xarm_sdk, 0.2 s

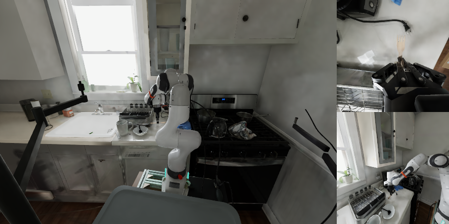R 520 260 81, 1 0 -100, -96 -28 -1, 12. Camera -655 -66 705, 90 17 -39, 18 -98 0
arm.set_servo_cartesian([519.8, 259.8, 81.2, -179.3, -0.3, -73.6])
arm.set_gripper_position(112)

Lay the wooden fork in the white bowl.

arm.set_servo_cartesian([511.9, 256.9, 87.0, -179.8, 0.2, -73.3])
arm.set_gripper_position(0)
